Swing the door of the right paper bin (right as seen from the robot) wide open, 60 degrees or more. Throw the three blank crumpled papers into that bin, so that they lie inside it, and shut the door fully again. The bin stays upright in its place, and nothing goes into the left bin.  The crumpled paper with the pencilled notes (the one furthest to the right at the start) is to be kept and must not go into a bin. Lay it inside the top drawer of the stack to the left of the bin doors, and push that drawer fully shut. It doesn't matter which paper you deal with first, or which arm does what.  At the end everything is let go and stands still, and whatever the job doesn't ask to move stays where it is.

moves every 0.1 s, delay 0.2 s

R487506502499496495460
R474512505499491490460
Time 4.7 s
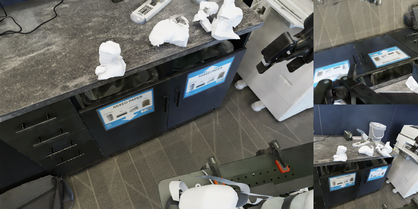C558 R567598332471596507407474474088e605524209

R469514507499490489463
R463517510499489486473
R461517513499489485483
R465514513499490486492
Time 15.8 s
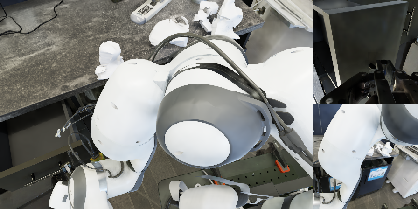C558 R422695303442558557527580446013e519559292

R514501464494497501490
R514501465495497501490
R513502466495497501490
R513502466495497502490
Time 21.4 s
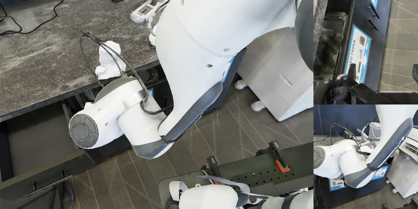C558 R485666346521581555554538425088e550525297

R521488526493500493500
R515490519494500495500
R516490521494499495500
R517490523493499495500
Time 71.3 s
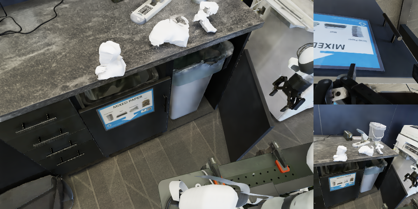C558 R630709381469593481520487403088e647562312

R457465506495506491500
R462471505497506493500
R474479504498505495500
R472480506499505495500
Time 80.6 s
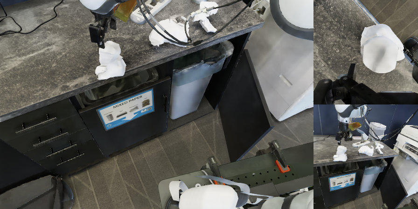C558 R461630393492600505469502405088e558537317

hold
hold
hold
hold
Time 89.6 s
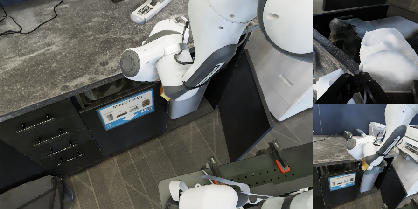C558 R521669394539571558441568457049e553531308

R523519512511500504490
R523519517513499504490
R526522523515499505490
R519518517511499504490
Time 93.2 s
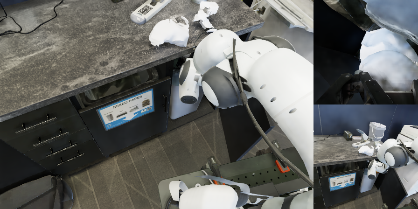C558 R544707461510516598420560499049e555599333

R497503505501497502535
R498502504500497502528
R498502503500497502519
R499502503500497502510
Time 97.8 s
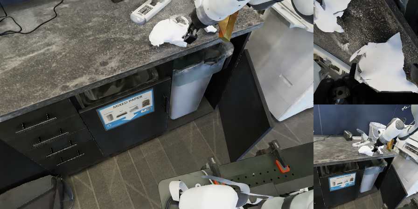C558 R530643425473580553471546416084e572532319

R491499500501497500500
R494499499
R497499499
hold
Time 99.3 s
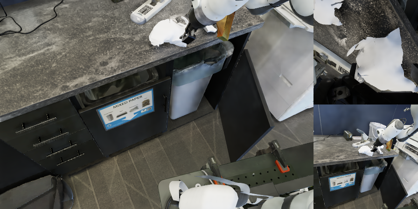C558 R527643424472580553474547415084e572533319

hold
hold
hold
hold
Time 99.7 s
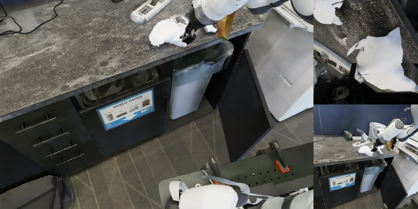C558 R528643424472580553474546415084e572532319

hold
R495512508500502500500
R489524514500503500500
R486532518500503500500
R482538521
R483536523
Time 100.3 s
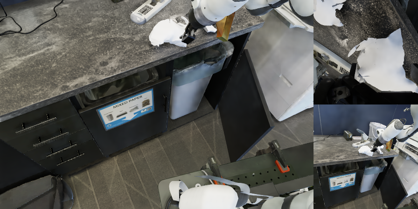C558 R527646425473580554473547416084e571534320

R485532523
R487526522499501501500
R488521520
R488518516
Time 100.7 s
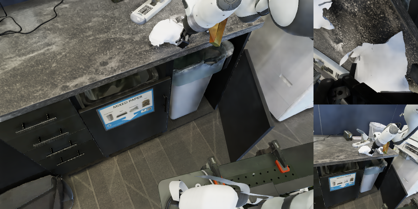C558 R525654429474580554472548417084e568540324

R487516513
R489513509
R491510507498500502500
R491508504498500503500
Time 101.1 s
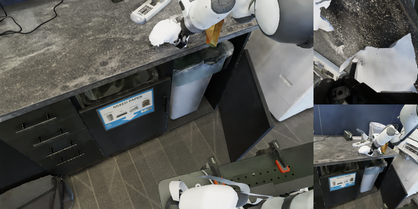C558 R523657433476580555472549417084e566544326

R492507503498500503500
R492507502498500503460
R492507502498500502460
R492506502498499502460
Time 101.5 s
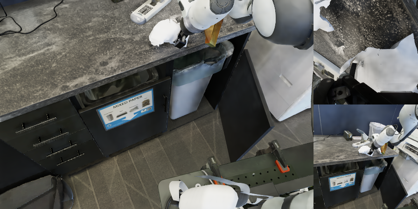C558 R523658433476579556471549418083e565545326

R493505502498499502460
R496503502499499501460
R499504501499500500460
R501504500500500500460
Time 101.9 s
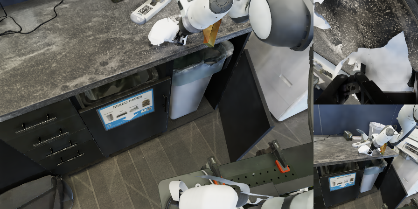C558 R521658434474580554471547417057e565547327

R501503499500500499460
R501503499500500499460
R501503499
R501503499
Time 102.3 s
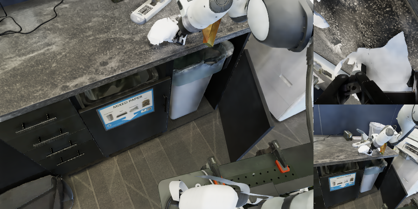C558 R521658434473580554471546416057e564548328

R501503499
R501503499
R502497498
R503491496
R504478493
R505465490
R505466491
R505470493
R507479493
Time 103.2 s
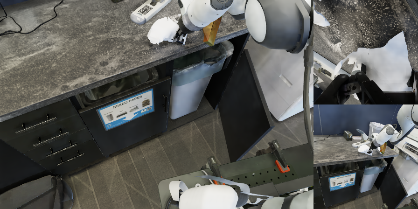C558 R521656433473581553471545416057e564547327

R508487492
R508491492
R506494493
R504497496
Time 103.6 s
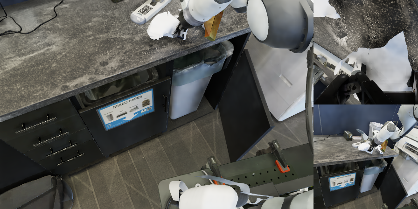C558 R521650433473580553471546416057e563544325

R502499498
R500501501
R500502503
R499501504
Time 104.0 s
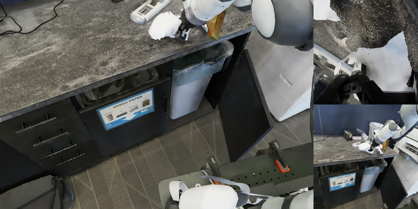C558 R522649431473581553471546416057e563542323

R499501504
R499501503
R499501502
R499501502
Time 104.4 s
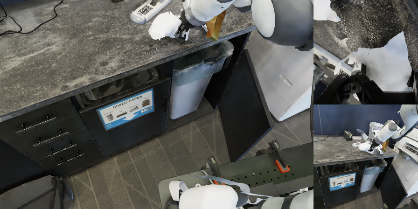C558 R522649431474580554471547416057e563542323

hold
hold
hold
hold
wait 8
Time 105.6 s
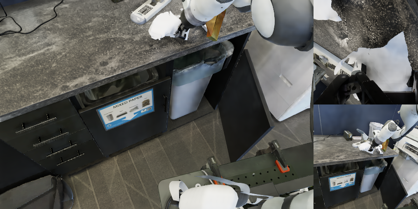C558 R522649432474580554471547417057e563542323

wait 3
R512499489498502499490
R524500480496503497490
R535499470494505496490
R531497470495504496490
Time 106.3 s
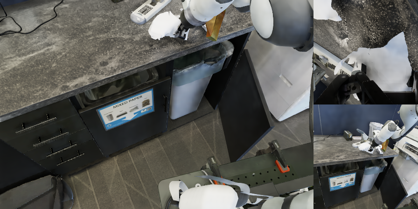C558 R524650432475580554471547417057e563542323

R532494466495505496490
R534494462495506495490
R539496457494507494490
R531496463496505496490
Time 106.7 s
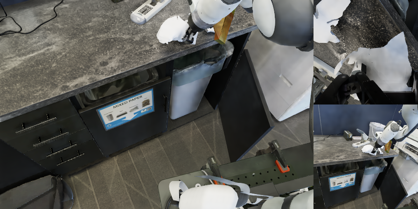C558 R532652427480583551469545416057e563539321

R531499463497506496490
R535503463497507495490
R541506462498509493490
R531503469499507495490
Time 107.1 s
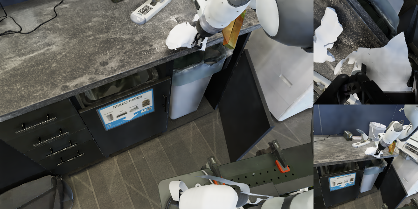C558 R541653419487587548468542415057e562535318

R529508472502508495490
R531514474503509494490
R536520472504510492490
R528514475503508494490
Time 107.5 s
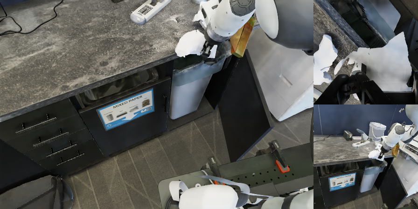C558 R550657413496588548464544417056e560533315

R524520479505508494490
R523525485507509493490
R525533486509510492490
R519528487507508494490e497500499
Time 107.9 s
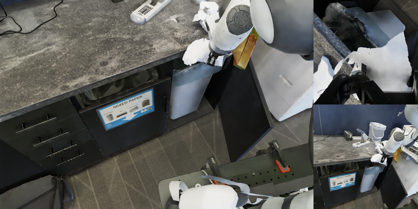C558 R558664409506586551461549422056e557533313

R515533492508509494490e499506505
R513536498510509495490
R515542501511509493490
R514534499507507495490
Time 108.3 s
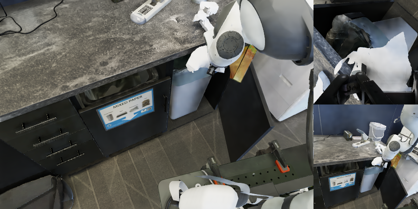C558 R562673408516579559459559431056e554535313

R511534505509507497490
R509533514512507499490
R507536522515507500490
R506529518511505500490
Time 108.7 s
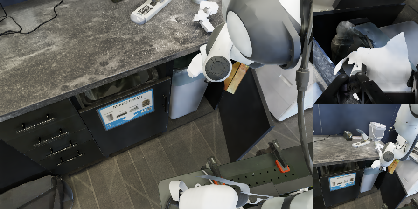C558 R565684410523572566458568440056e552542317

R504529523511503501490
R502526530513502503490
R501526537515501504490e505537522
R500526541516500506490e509540523
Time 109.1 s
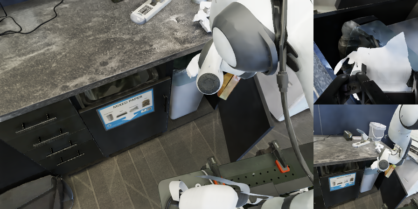C558 R565693418526561575455576454056e549552322

R499526543516499507490
R499523543516499507490
R497520544516498508490
R494518545516498508490
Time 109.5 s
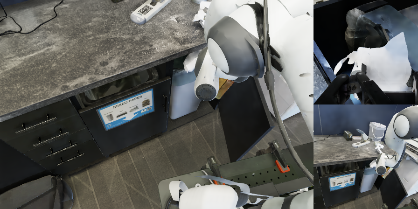C558 R563698429523550583450580465056e550561327

R494516544515497508490
R494514545515497508490
R494513545515496509490
R495512543514496508490
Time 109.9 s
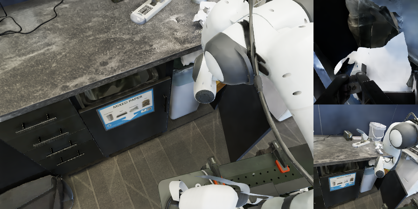C558 R560702443516536592443579478056e552575331

R498510532510497506490
R499509528509498505490
R499506524508498504490
R499504523508498504490
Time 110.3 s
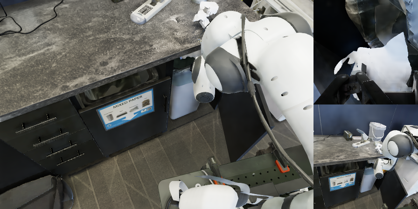C558 R557704454510526596437577486056e555586334

R500504520506498503490
R501505516505499502490
R502504514505499502490e503522499
R502504512504499502490e502520498
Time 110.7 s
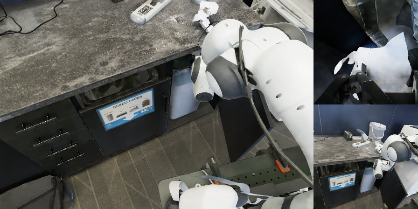C558 R556705459507520598435575489056e556592334

R502503511504499501490
R503503511504499500490
R503502509504499500490
R504502507503500500532
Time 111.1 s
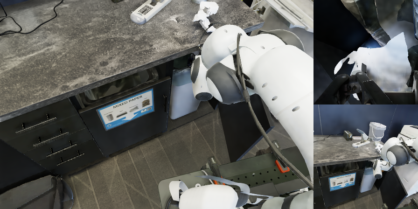C558 R555705463505517598432573491056e557597334

R506501504502500499532
R508501503501501499532
R509500502501501498524
R509500501501501498515
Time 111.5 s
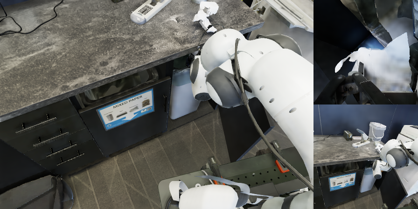C558 R553706464504515599431572492073e558599334

R509501501501501498506
R508501500
R505501500
R502500500
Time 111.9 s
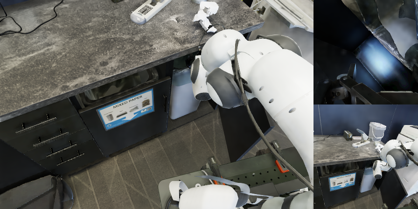C558 R555706465504514599432573492088e558600334

hold
hold
hold
hold
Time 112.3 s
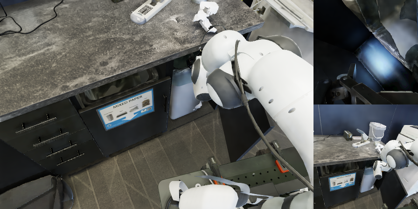C558 R556706465504514599432573493088e558600334

hold
hold
hold
hold
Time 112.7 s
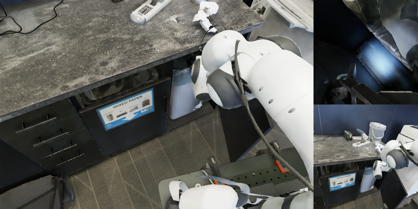C558 R556706465505514599432573493088e558600334

R504496485498505502500
R508492471496510505500
R509489465495512505500
R510482457493514506500
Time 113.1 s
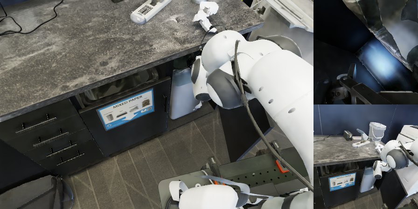C558 R557706463509514599431572496088e557598334

R511475452491515506500
R512473451491515506500
R513464443489517506500
R515457436487519507500
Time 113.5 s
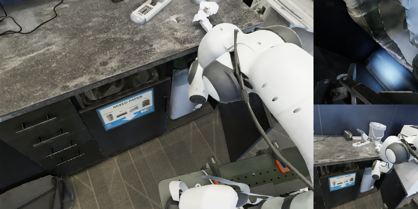C558 R560704454521520596427568502088e553588333

R514448432485518507500
R509457446488512506500
R508453445486511506500
R508448446485512505500
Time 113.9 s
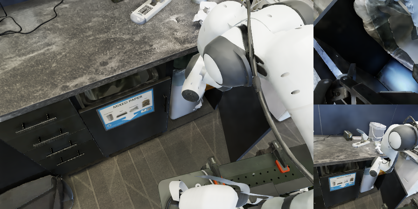C558 R564693442537529588424565510088e552571330

R507440444484514506500
R499430449485514506500
R493424455486513507500
R484425472488512508500
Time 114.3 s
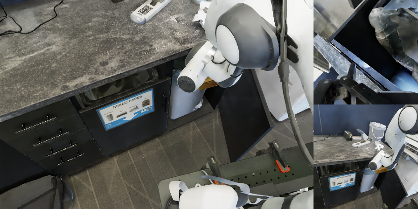C558 R567682433547539579424563514088e554554326

R478429487491511509500
R471441507493511513500
R466451523495511516500
R467465533495511517500
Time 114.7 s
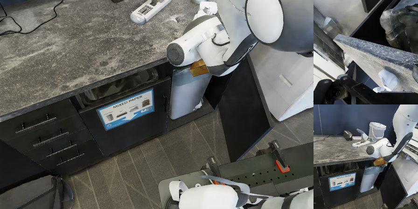C558 R563660428555549567422560520088e558538318

R471476537496510516500
R475484536497508515500
R481493529498505511500
R483498526498504509500
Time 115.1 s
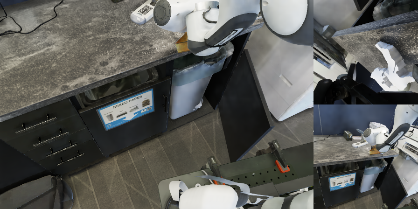C558 R552647437554562557417547529088e561535317

R485500523498504508500
R485499521499504507500
R487497519499504506500
R490496516499503505500
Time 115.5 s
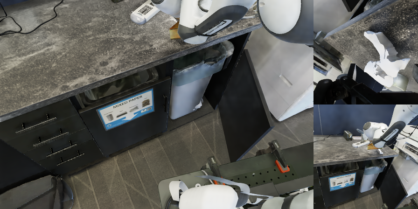C558 R548646444551567553414540532088e562538320

R492496513499503504500
R494496511499503503500
R494496510499503503500
R494496510499503502500
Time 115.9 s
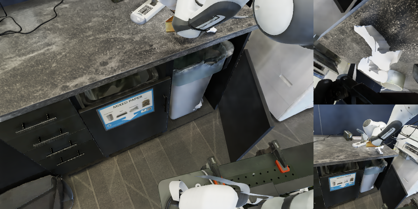C558 R546645447549570552413536534088e562541322

R494496509499502502500
R496497507
R498498504
R499499502
